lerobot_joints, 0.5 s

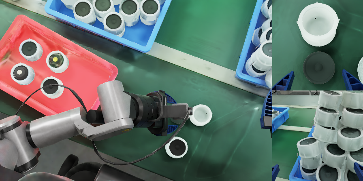R joints 11 -16 -24 -120 112 -48 48, 431 -311 237, 92 28 -29, 28 -96 -5, 102. L joints -18 20 -42 -105 -150 -63 -72, 306 -62 48, 23 -55 -80, -92 -39 1, 67. Camera 183 12 1047, 15 6 -99, 36 -93 0
{"right_j1.pos": 11.0, "right_j2.pos": -16.3, "right_j3.pos": -24.3, "right_j4.pos": -120.4, "right_j5.pos": 112.0, "right_j6.pos": -47.6, "right_j7.pos": 47.9, "right_grip.pos": 100, "left_j1.pos": -18.2, "left_j2.pos": 20.0, "left_j3.pos": -42.5, "left_j4.pos": -105.1, "left_j5.pos": -150.1, "left_j6.pos": -63.3, "left_j7.pos": -71.6, "left_grip.pos": 66}

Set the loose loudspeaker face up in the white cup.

{"right_j1.pos": 11.0, "right_j2.pos": -16.3, "right_j3.pos": -24.3, "right_j4.pos": -120.4, "right_j5.pos": 112.0, "right_j6.pos": -47.6, "right_j7.pos": 47.9, "right_grip.pos": 100, "left_j1.pos": -20.4, "left_j2.pos": 17.4, "left_j3.pos": -45.1, "left_j4.pos": -97.5, "left_j5.pos": -151.2, "left_j6.pos": -58.1, "left_j7.pos": -71.7, "left_grip.pos": 34}
